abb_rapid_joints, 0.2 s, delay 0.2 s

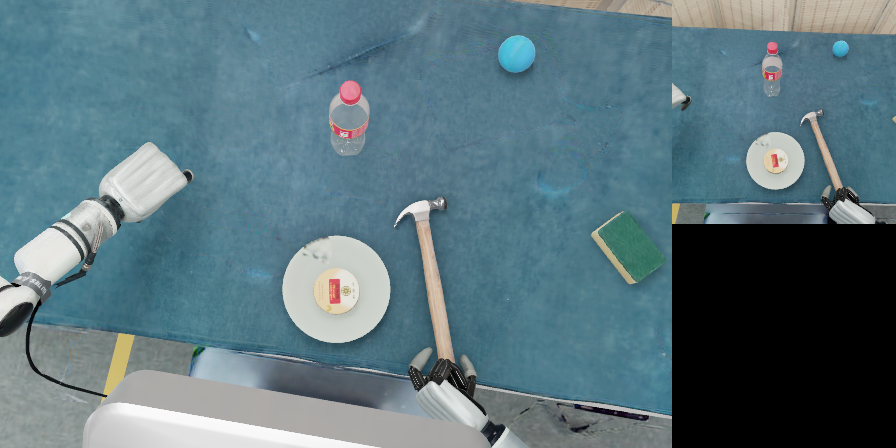R joints 5 -113 -9 -26 -132 93 -63, 230 -211 11, 59 -4 -81, 7 100 0, 48, tips -36 92 123, -53 133 137, -39 79 76, -54 83 61, -64 75 55. L joints -59 -55 13 -101 67 46 24, 412 267 148, 2 3 -100, 77 -64 0, 40, tips -3 86 132, 13 123 148, 18 84 88, 28 75 78, 50 74 68. Camera 225 -26 1107, 18 2 -98, 13 -99 0
T_ROB_R: MoveAbsJ [5.2,-113.0,-9.3,-25.7,-132.1,93.1,-62.9], vmax, fine, tool0;
T_ROB_R: g_MoveTo 47.6;
T_ROB_R: Set_thumb [-35.7,92.5,123.2];
T_ROB_R: Set_index [-53.1,133.3,137.4];
T_ROB_R: Set_middle [-39.0,79.4,75.8];
T_ROB_R: Set_ring [-53.7,83.0,61.2];
T_ROB_R: Set_little [-64.4,74.8,55.0];
T_ROB_L: MoveAbsJ [-58.7,-54.9,12.6,-100.7,67.2,46.0,24.4], vmax, fine, tool0;
T_ROB_L: g_MoveTo 40.4;
T_ROB_L: Set_thumb [-3.5,85.9,131.9];
T_ROB_L: Set_index [13.1,122.6,147.8];
T_ROB_L: Set_middle [17.9,84.0,88.2];
T_ROB_L: Set_ring [28.4,75.5,77.7];
T_ROB_L: Set_little [50.1,74.2,67.5];

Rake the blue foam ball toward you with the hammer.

T_ROB_R: MoveAbsJ [5.2,-112.5,-9.3,-26.4,-132.2,92.7,-63.1], vmax, fine, tool0;
T_ROB_R: g_MoveTo 43.2;
T_ROB_R: Set_thumb [-35.8,92.4,123.3];
T_ROB_R: Set_index [-53.1,133.4,137.4];
T_ROB_R: Set_middle [-39.0,79.4,75.7];
T_ROB_L: g_MoveTo 46.1;
T_ROB_L: Set_index [13.1,122.4,147.8];
